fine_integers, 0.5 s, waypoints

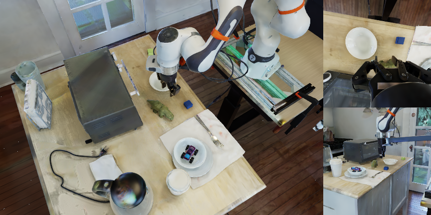R 503 -75 89, -4 -2 -100, -9 100 -2, 57. Camera 898 475 1015, -29 -45 -85, -84 54 1
50343,-7517,8882,1376,-30957,289,5663

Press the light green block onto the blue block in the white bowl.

44512,-26718,8812,-2507,-31282,-17,5635
